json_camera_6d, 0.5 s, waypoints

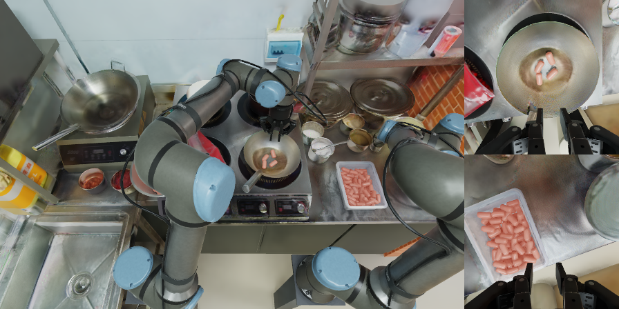R 690 78 1069, 2 55 83, 94 28 -21, 35. L 167 -66 1029, -1 69 73, 99 13 -10, 26. Camera 1183, -2 -55 -84
{"right": {"position": [0.690, 0.078, 1.069], "rotation": [0.350, -0.782, 0.515, 0.937, 0.282, -0.207], "gripper": 0.035}, "left": {"position": [0.167, -0.066, 1.029], "rotation": [0.166, -0.716, 0.678, 0.986, 0.129, -0.105], "gripper": 0.026}}

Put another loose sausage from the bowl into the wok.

{"done": true}
